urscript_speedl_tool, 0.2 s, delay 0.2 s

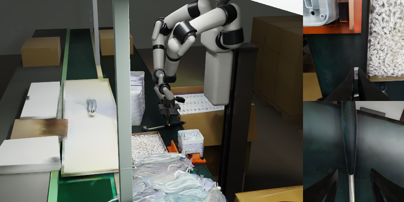R 94 886 1911, 15 99 7, 40 0 -92, 45. L 88 817 1713, 0 100 -4, -99 -1 -16, 5. Camera 944, 0 38 93, 100 0 0

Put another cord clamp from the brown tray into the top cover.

speedl(in_tool([0.000, 0.000, 0.000, 0.00, 0.00, 0.00]), a=5) # right
rq_move(126) # right
speedl(in_tool([0.041, -0.042, -0.018, 0.01, 0.00, -0.02]), a=5) # left
rq_move(255) # left
